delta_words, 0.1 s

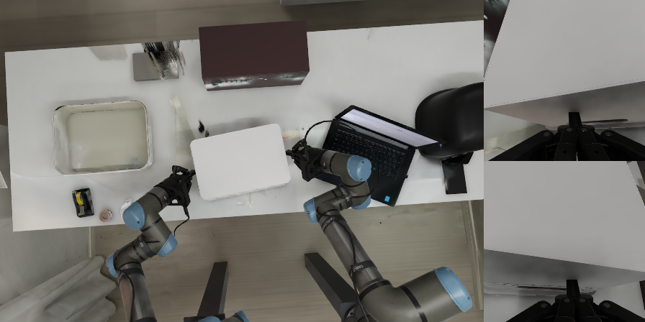R 174 1435 84, -65 73 21, -18 -42 89, 0. L -177 1438 11, 52 73 45, 19 41 -89, 0. Camera 1552, 0 100 4, 100 0 0

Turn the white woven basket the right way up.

R left 4 up 34 away 1 tipnear 5 ccw 2 tipleft 10 open 1 L right 1 up 35 away 3 cw 2 tipright 11
